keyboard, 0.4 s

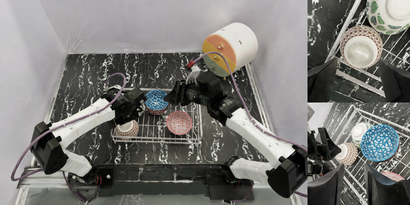R 53 699 457, -73 38 56, 67 52 53, 36. L -149 810 410, -25 86 45, 89 3 45, 71. Camera 960, -1 85 52, 100 2 0

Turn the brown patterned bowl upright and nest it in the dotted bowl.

R> a1 r20 w12 q1 j11 L> f1 x1
